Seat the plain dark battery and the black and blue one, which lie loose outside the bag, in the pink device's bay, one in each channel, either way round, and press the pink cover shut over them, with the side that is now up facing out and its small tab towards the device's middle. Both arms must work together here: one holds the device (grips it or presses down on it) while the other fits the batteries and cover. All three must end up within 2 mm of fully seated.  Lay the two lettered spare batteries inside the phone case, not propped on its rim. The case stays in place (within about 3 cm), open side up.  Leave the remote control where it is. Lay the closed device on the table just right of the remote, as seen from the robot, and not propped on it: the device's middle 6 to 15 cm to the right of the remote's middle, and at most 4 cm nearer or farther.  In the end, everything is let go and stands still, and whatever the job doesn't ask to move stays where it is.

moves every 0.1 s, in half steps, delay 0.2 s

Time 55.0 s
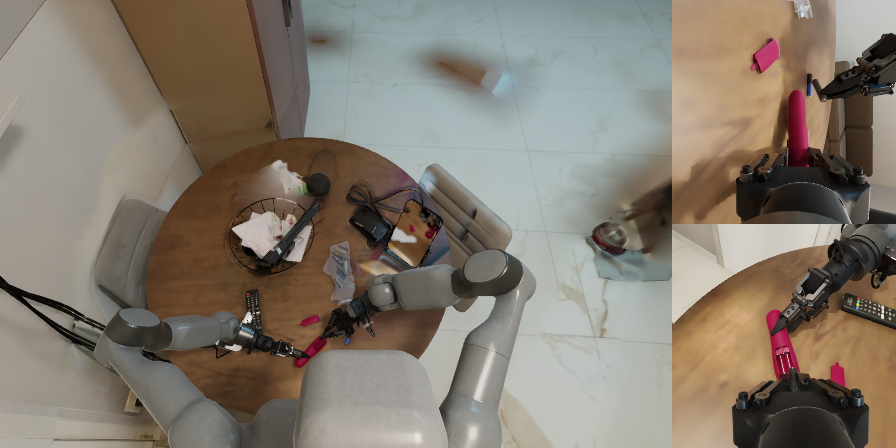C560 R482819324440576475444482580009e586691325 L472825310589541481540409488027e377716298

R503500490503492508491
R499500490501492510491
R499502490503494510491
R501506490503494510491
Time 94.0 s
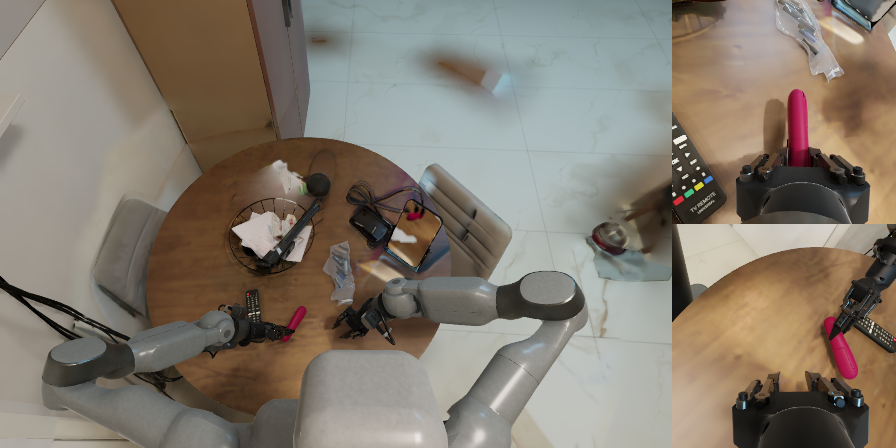C560 R494805325446583490434465567035e608689311 L455823334557578526580456459027e364702277

L483510528514496516490
L490510523512498515490
L494506515509498511490
L497508510507498507490
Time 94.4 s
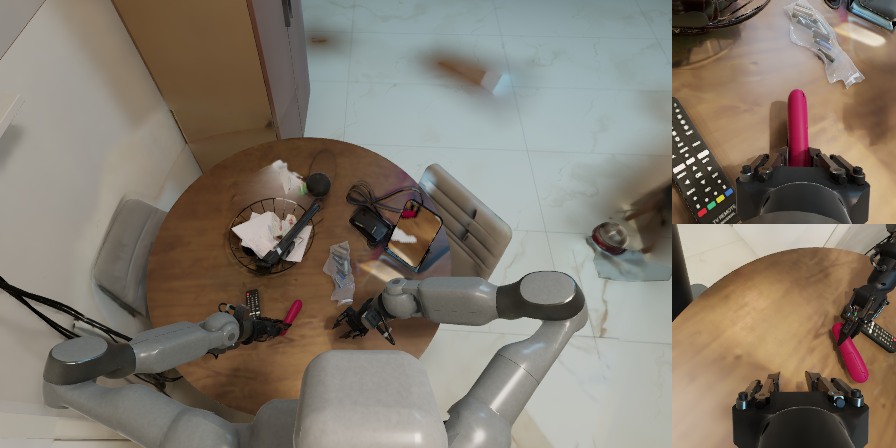C560 R494805325446583490434465567035e608689311 L452825338548581534584468457027e364702278

L497512508505498507490
L498512504503500506490
L499508506505500507490
L497508506505498507490
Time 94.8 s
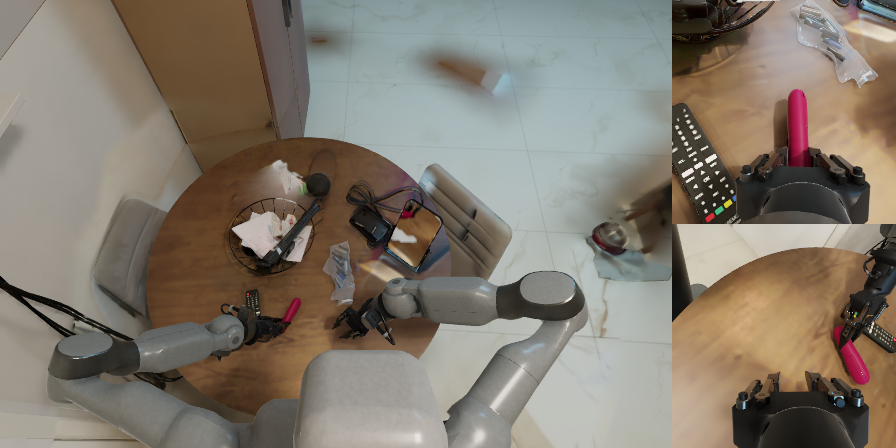C560 R494805325446583490434465567035e608689311 L452827340543582538586475456027e365703280

L500510504503498506490e502512504
L498510504505500507490
L500502504504500502525
L502498502500500500525
